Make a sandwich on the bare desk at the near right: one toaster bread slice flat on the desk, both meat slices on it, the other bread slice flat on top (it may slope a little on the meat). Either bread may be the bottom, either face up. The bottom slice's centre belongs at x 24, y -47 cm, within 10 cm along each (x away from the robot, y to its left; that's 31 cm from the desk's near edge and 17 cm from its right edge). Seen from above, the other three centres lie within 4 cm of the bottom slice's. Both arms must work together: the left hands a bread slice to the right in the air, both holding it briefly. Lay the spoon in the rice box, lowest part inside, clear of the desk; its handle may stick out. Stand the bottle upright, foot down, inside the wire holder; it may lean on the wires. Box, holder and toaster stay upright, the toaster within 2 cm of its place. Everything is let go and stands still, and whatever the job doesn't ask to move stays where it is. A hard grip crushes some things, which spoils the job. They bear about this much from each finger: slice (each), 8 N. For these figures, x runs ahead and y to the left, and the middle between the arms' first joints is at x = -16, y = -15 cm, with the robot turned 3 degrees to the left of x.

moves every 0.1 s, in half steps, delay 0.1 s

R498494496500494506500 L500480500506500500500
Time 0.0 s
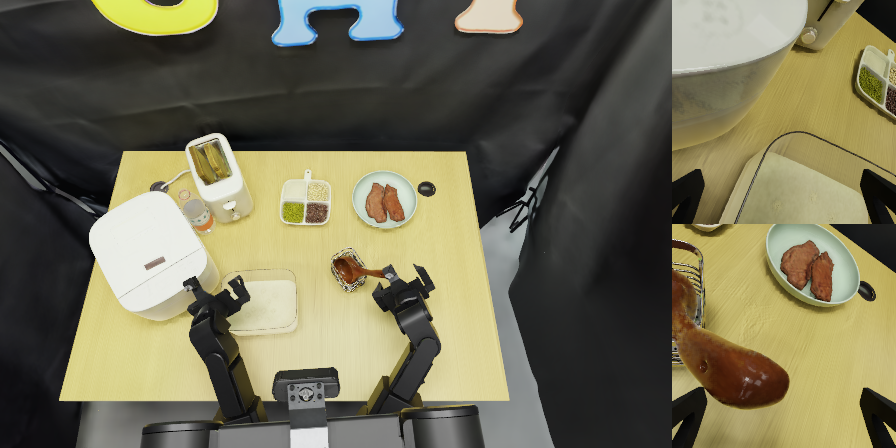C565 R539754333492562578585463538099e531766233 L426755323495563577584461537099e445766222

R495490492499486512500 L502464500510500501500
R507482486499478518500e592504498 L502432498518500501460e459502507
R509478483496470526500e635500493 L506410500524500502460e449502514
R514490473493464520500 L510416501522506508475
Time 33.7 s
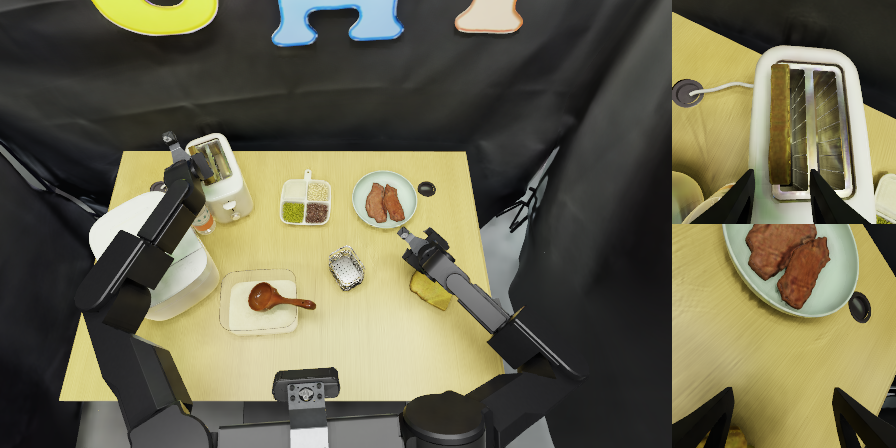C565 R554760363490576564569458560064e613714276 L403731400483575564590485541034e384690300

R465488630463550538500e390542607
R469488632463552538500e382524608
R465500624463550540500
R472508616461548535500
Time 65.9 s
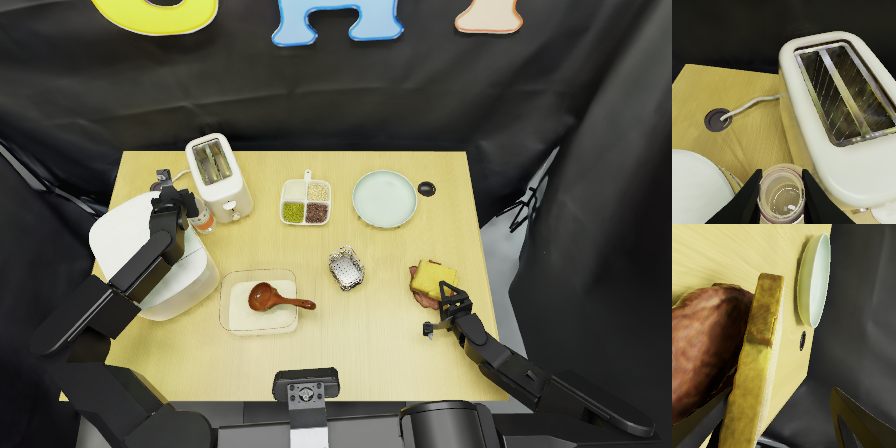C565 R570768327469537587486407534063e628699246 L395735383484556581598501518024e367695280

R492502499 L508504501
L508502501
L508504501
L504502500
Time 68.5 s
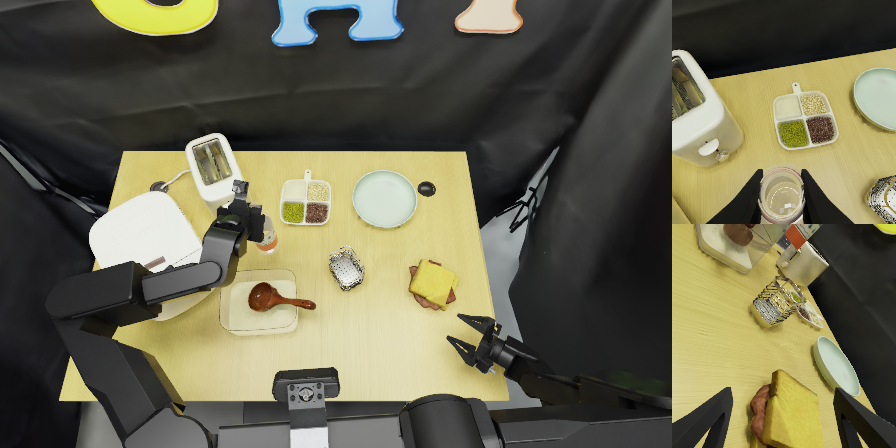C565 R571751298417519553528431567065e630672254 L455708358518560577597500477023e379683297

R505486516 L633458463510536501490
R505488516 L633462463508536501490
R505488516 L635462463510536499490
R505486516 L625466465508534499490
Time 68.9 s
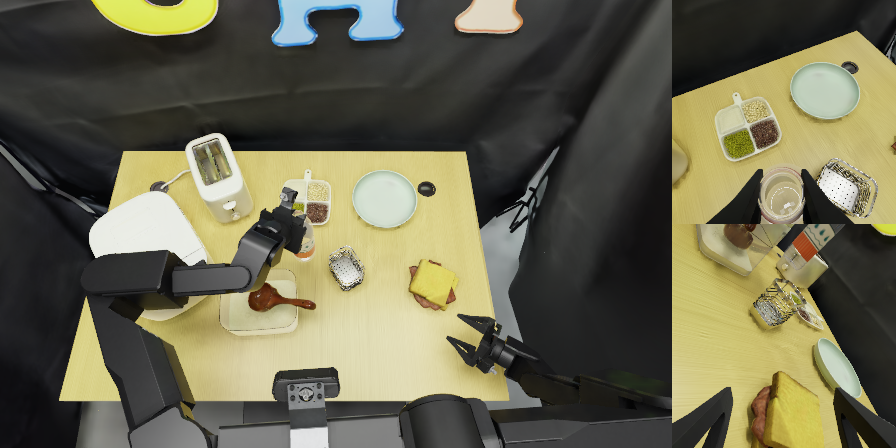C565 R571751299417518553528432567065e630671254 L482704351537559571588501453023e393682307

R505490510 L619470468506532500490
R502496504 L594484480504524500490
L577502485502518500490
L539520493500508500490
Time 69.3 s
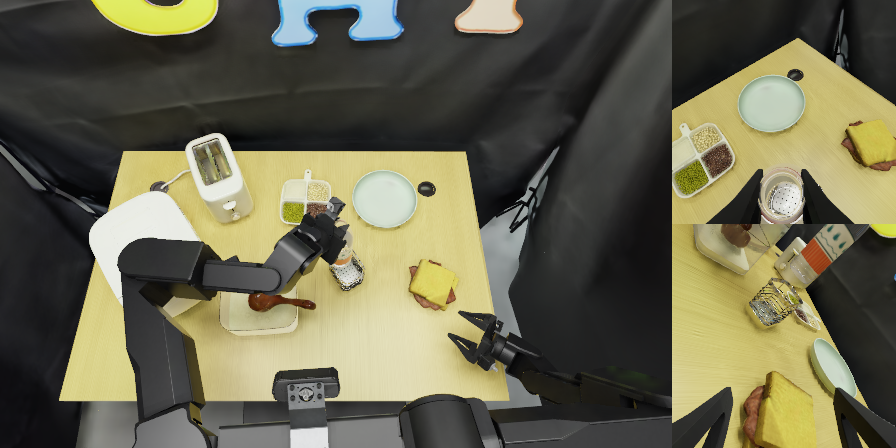C565 R572750300417518553527431566065e630670254 L505701344552557564576503436023e407681315

L514530499
L500530500
L498520502
L496502506
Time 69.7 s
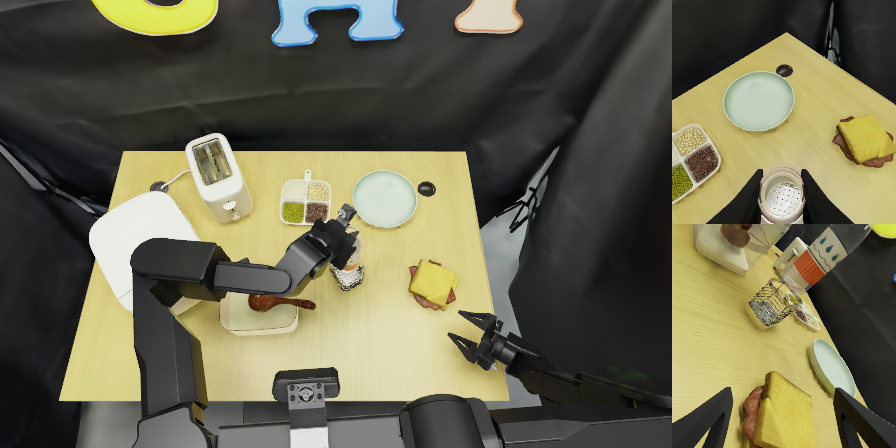C565 R572750300417518553528430566065e630670254 L509706343553559561575502433023e411684316

L496496506
L496496506
L496496506
L496496506
L496496504
L496496504
L496494504
L496496502
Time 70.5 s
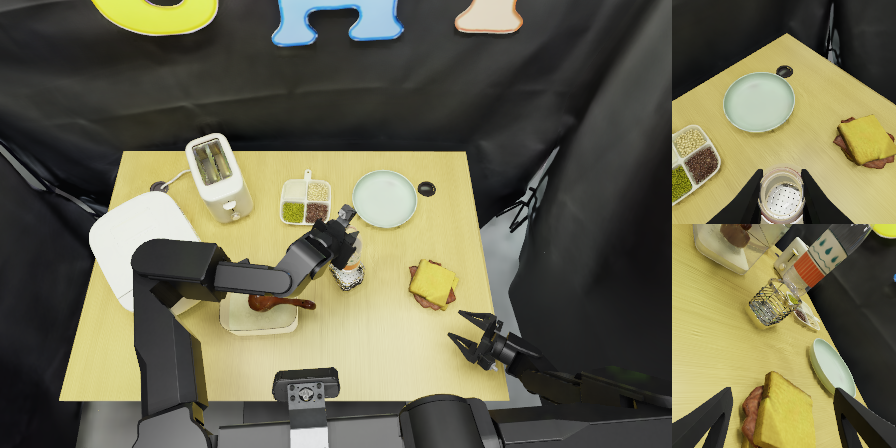C565 R572750300417518553528430566065e630670254 L509707343553558562575502433023e411684316

L498496502
hold
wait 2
L500512500
L500524500
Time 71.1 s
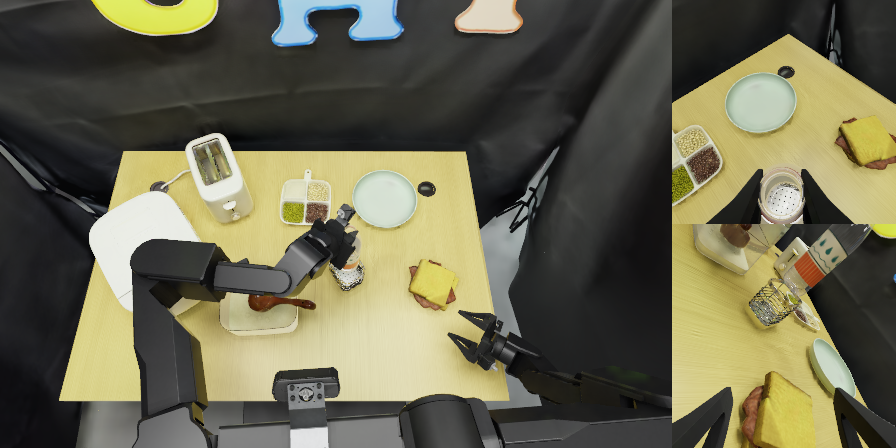C565 R572750300417518553528430566065e630670254 L508706343553557562575503434023e410685316

L498544498
L500552500
L498568502
L496580504
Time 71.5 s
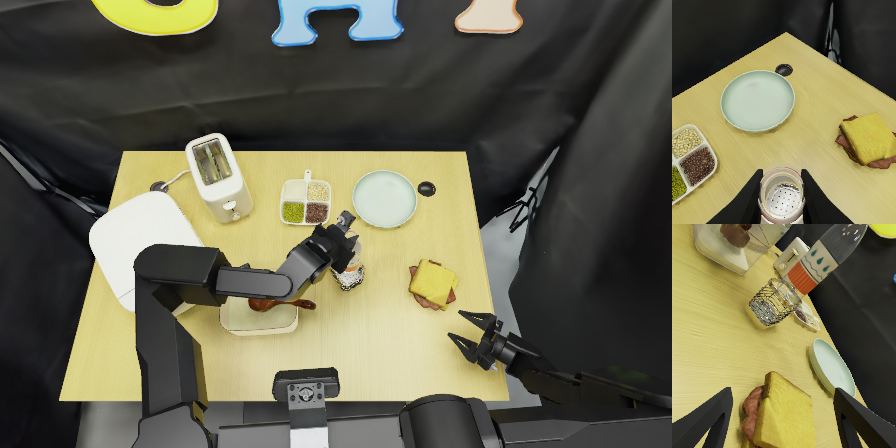C565 R572750300417518553528430566065e630670254 L509713343554556562574502433023e410690315

L494586502
L496580502
L498558504
L496544504
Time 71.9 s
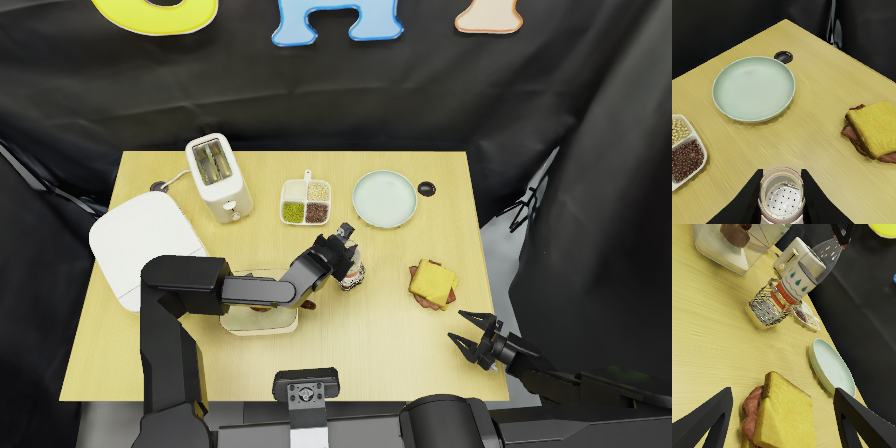C565 R572750300417518553528430566065e630670254 L509727343554557562574502433023e410699313

L496526506
L496522506
L498514504
L496510504
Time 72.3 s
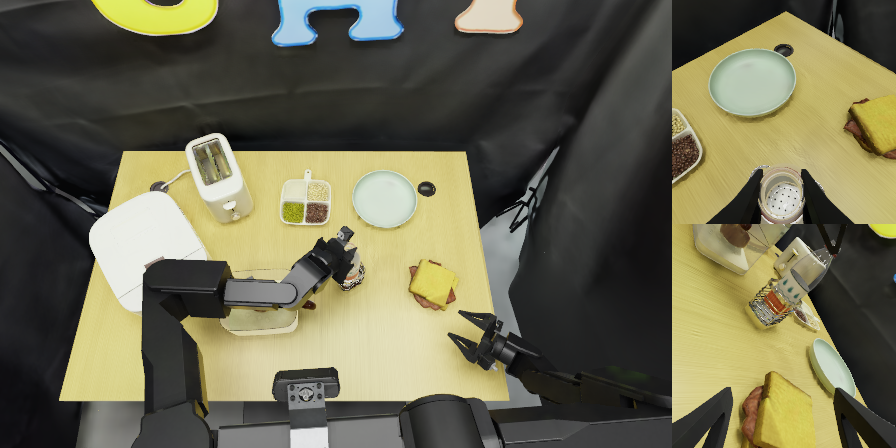C565 R572750300417518553528430566065e630670254 L509732343554557562574502433023e410702312

L498506502
L498506504
L498506502
L498506502
L498504502
hold
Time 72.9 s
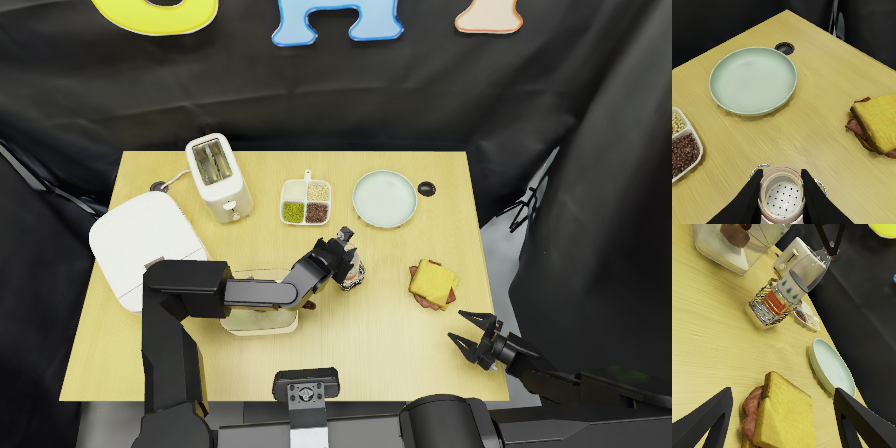C565 R572750300417518553528430566065e630670254 L509732343554557562575502433023e410702312

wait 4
L500502500500500500539
L500502500500500500539
L500500498500502500528
L502498498500502500508
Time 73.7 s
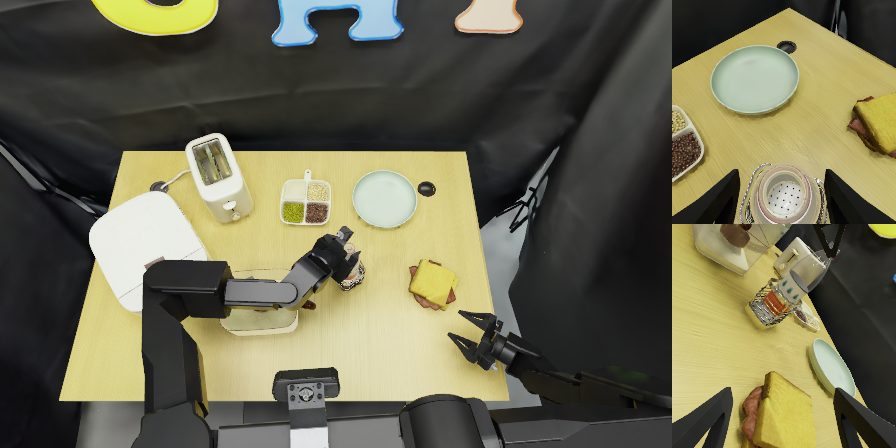C565 R572750300417518553528430566065e630670254 L508733344553558562575502434056e410702312

hold
L502496498
L502496498
L495486490
L487478481
L473460462
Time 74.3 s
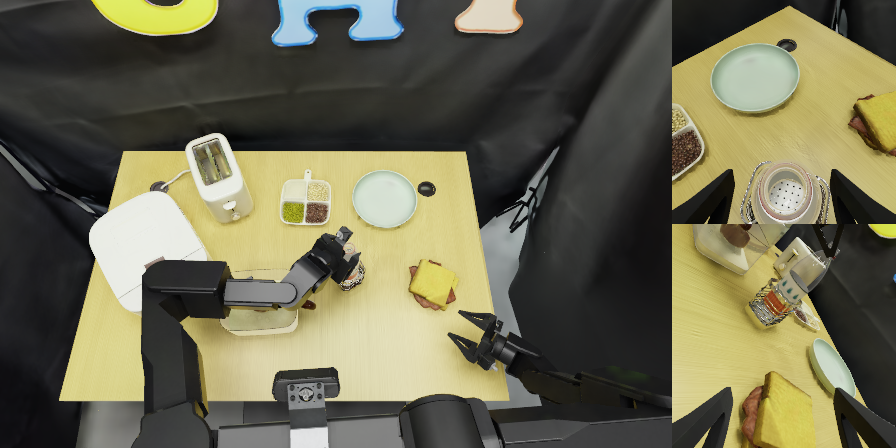C565 R572750300417518553528430566065e630670254 L507733343552558562575502434060e409701311

L465442449
L467436450506506496500
L475442452504506496500
L483456463
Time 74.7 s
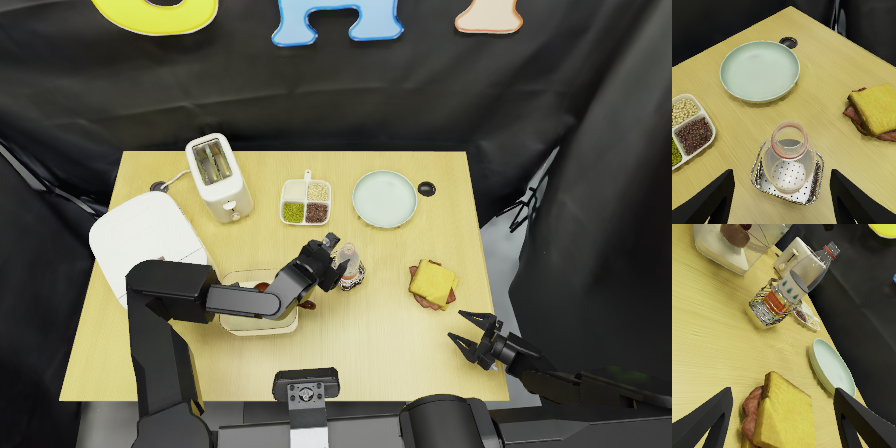C565 R572750300417518553528430566065e630670254 L500726336552559562576502435060e403697310

L490460471504504498500
L493472481
L495476488506504498500
L497482492
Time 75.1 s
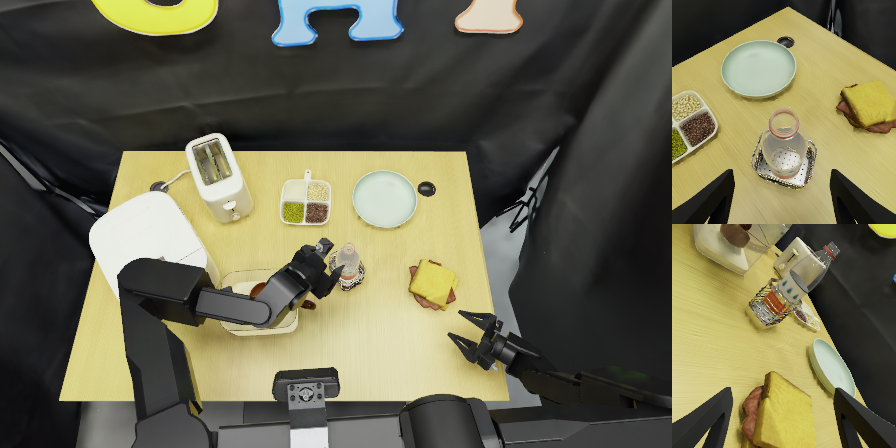C565 R572750300417518553528430566065e630670254 L497721331553559561575502434060e401695310

L498486494
L502488496
L502488496
L502490496
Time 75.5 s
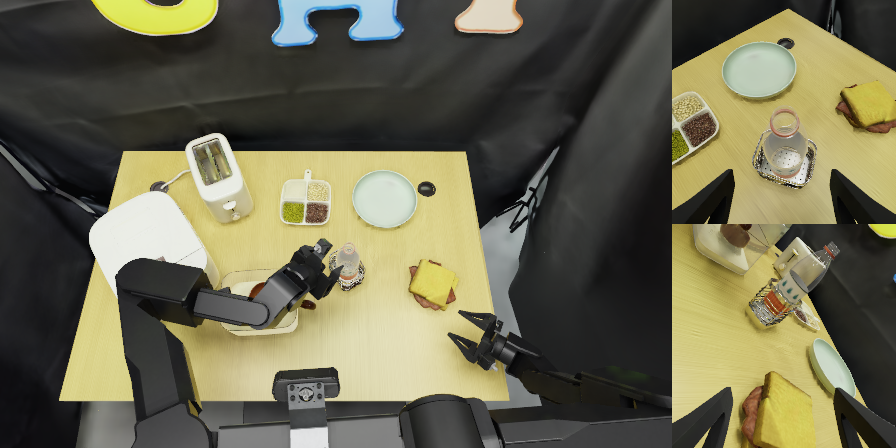C565 R572750300417518553528430566065e630670254 L497721331553558562575502434060e400694310

L502492496
L500496498
hold
hold
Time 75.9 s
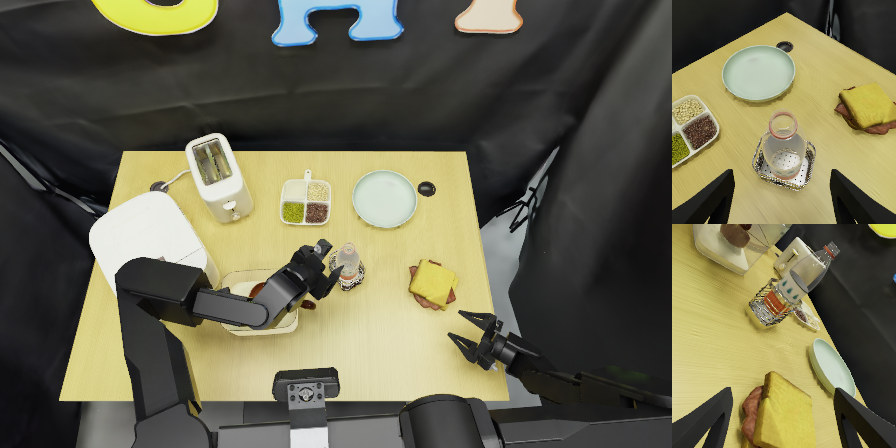C565 R572750300417518553528430566065e630670254 L497720330554557562574502433060e400694310

hold
hold
hold
hold
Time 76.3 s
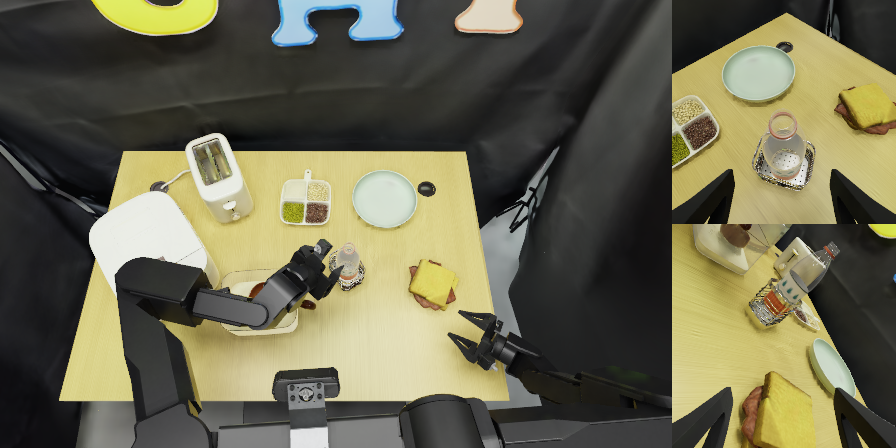C565 R572750300417518553528430566065e630670254 L497720330554557562574502433060e400694310

hold
hold
hold
hold
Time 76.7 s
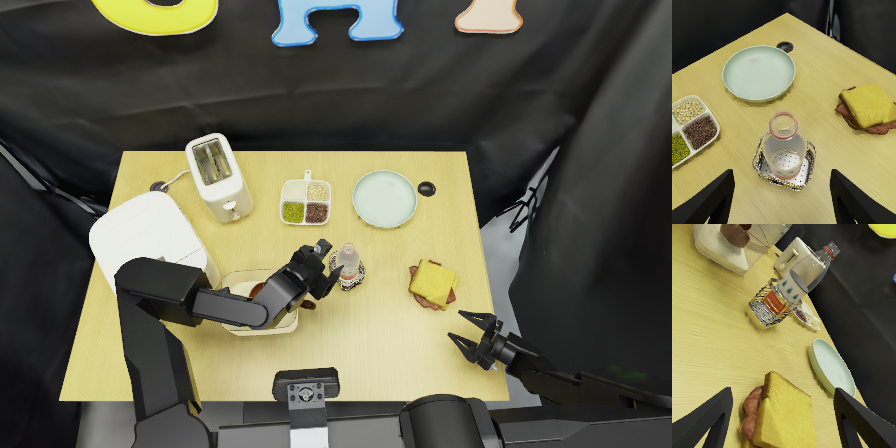C565 R572750300417518553528430566065e630670254 L497720330554557562574502433060e400694310

hold
hold
hold
hold
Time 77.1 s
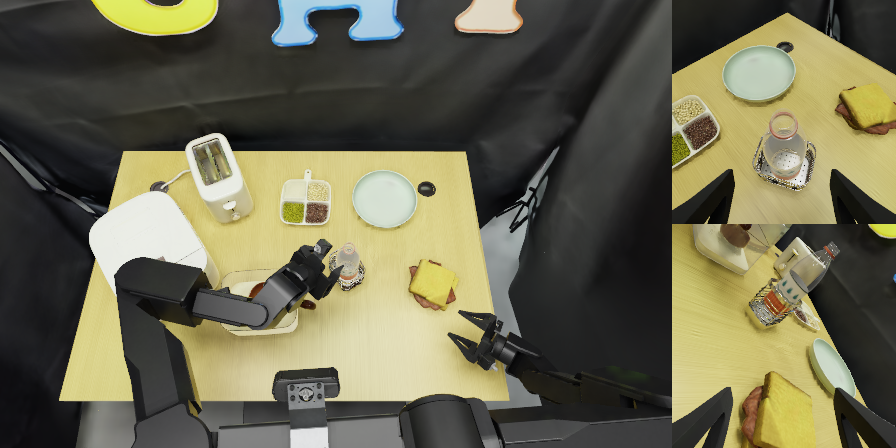C565 R572750300417518553528430566065e630670254 L497720330554557562574502433060e400694310

done
